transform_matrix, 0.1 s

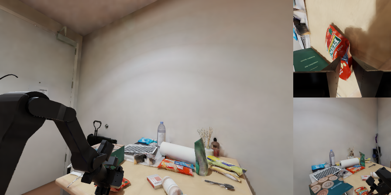R 431 61 36, 68 13 -72, -70 -17 -69, 21. Camera -38 -298 387, 92 37 10, 37 -93 3
matrix: 0.214 -0.701 0.680 0.431 -0.977 -0.167 0.135 0.061 0.019 -0.693 -0.721 0.036; gripper: 0.021

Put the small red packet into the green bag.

matrix: 0.214 -0.701 0.681 0.432 -0.977 -0.167 0.134 0.061 0.020 -0.693 -0.720 0.036; gripper: 0.000
